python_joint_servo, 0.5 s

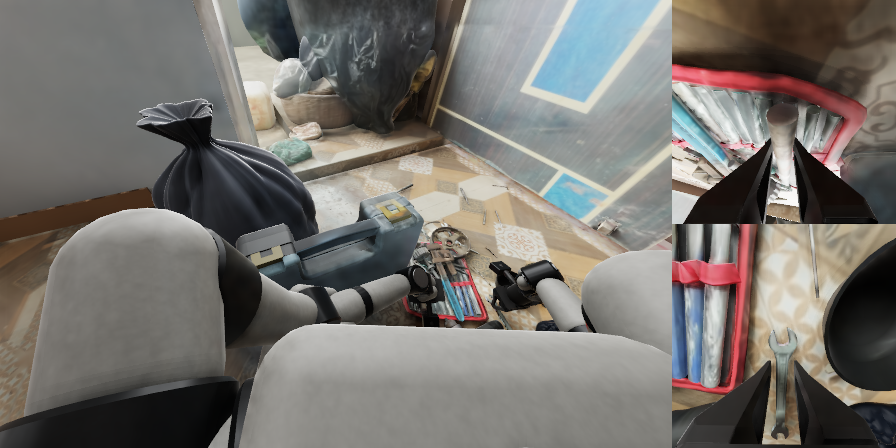R joints 8 40 7 -90 -7 59 -44, 390 -452 20, 12 2 -99, 18 -98 0, 25. L joints -8 -13 -58 -59 -113 -21 -53, 412 -205 27, 30 -16 -94, 1 99 -16, 21. Torso joints 11. Base. Camera 60 60 733, 69 2 -73, 3 -100 0
right.servo_j([0.145, 0.698, 0.128, -1.562, -0.115, 1.038, -0.765])
right.gripper.move(0.025)
left.servo_j([-0.138, -0.223, -1.012, -1.023, -1.966, -0.372, -0.932])
left.gripper.move(0.021)
torso.move(0.011)
base.move(0.000, 0.000, 0.000)

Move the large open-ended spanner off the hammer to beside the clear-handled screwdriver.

right.servo_j([0.189, 0.781, 0.162, -1.756, -0.081, 1.185, -0.793])
right.gripper.move(0.026)
left.gripper.move(0.019)
